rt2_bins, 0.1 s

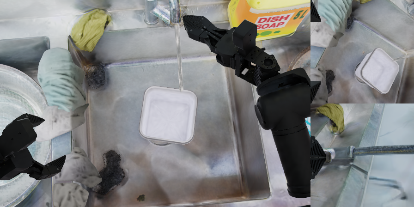R 621 -142 364, 71 64 -29, 67 -75 0, 0. L 342 217 361, 36 -39 -85, -88 -44 -17, 94. Camera 155 -10 1229, 28 -3 -96, -10 -100 0

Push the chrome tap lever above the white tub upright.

0 131 131 128 128 128 128 255 119 126 119 139 139 111 47
